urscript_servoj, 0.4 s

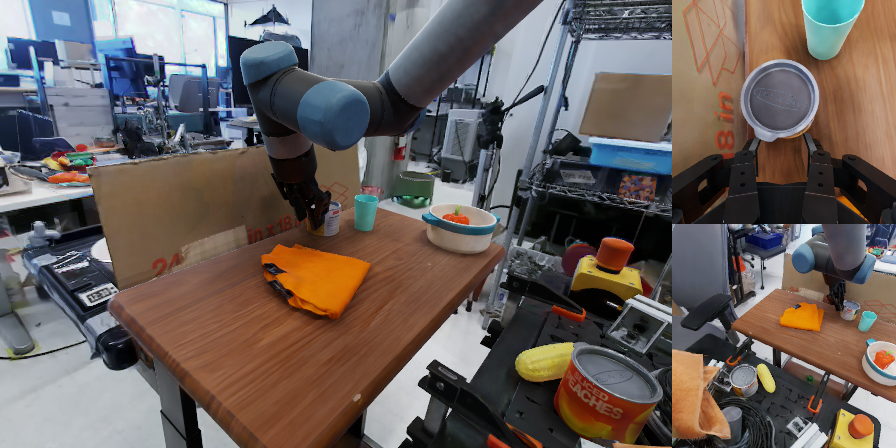R joints -186 -47 90 -143 -113 85, 711 -39 41, 11 -41 -90, -99 2 -13, 34. Camera 258 408 283, 60 -71 -37, -74 -67 7
servoj([-3.2467, -0.8157, 1.5754, -2.4977, -1.9771, 1.4785])
rq_move(152)

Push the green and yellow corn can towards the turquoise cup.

servoj([-3.2433, -0.8238, 1.5753, -2.4939, -1.9767, 1.4829])
